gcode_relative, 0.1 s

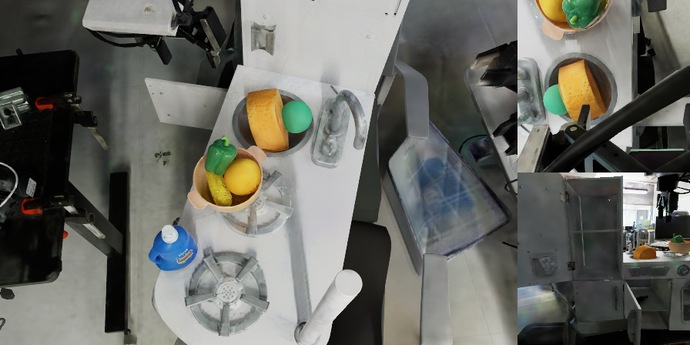R 667 -17 450, 21 -13 -97, -90 37 -25, 84. Camera 739 -531 1038, 4 46 -89, 100 -7 0

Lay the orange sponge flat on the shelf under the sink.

G91 G1 X9.3 Y-0.3 Z-5.6 A0.2 B-0.4 C2.3 S84.1
